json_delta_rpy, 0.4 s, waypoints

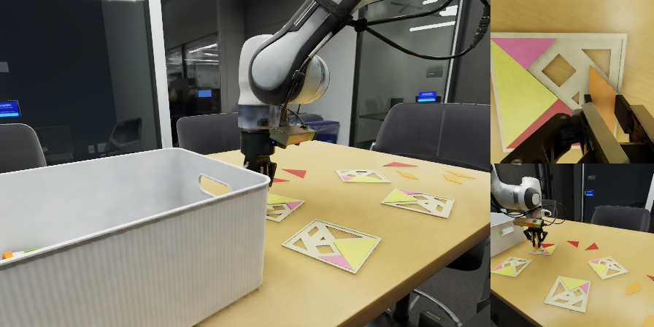R 549 239 20, -4 7 -100, -46 88 8, 29. Camera 26 535 273, 86 -45 -26, -47 -88 -2

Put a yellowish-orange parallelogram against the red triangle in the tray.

{"arm": {"position": {"x": 3.2, "y": 2.5, "z": -2.9}, "rotation": {"roll": 0.2, "pitch": -0.1, "yaw": -0.1}, "grip": 0.00}}
